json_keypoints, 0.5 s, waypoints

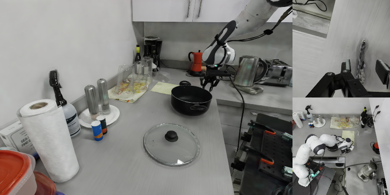R 507 -365 49, 2 1 -100, 81 59 2, 46. Camera 255 647 491, 56 -68 -47, -77 -64 1
{"arm": {"points": [504.1, -365.8, 169.0, 480.0, -383.9, 48.2, 533.6, -345.2, 49.8]}}

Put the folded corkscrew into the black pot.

{"arm": {"points": [523.3, -380.9, 141.5, 495.8, -399.5, 21.5, 550.3, -361.6, 21.5]}}
